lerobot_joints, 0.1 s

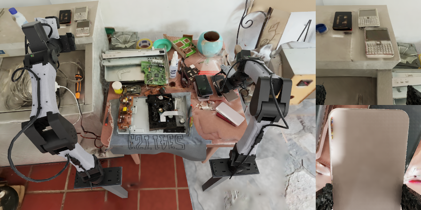R joints -11 107 80 -53 -9 -31, 385 -357 76, 20 12 -97, 36 -93 -4, 66. L joints 14 95 101 -28 13 5, 494 394 381, 93 -1 -36, 0 -100 1, 80. Camera -189 33 895, 53 -2 -85, -7 -100 -2
{"right_j1.pos": -10.9, "right_j2.pos": 107.2, "right_j3.pos": 80.5, "right_j4.pos": -52.7, "right_j5.pos": -8.8, "right_j6.pos": -31.3, "right_grip.pos": 70, "left_j1.pos": 13.9, "left_j2.pos": 94.7, "left_j3.pos": 101.3, "left_j4.pos": -28.3, "left_j5.pos": 13.0, "left_j6.pos": 4.7, "left_grip.pos": 86}

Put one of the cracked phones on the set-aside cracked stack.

{"right_j1.pos": -8.4, "right_j2.pos": 116.0, "right_j3.pos": 92.5, "right_j4.pos": -52.3, "right_j5.pos": -3.6, "right_j6.pos": -12.4, "right_grip.pos": 56, "left_j1.pos": 13.9, "left_j2.pos": 94.7, "left_j3.pos": 101.3, "left_j4.pos": -28.3, "left_j5.pos": 13.0, "left_j6.pos": 4.7, "left_grip.pos": 86}
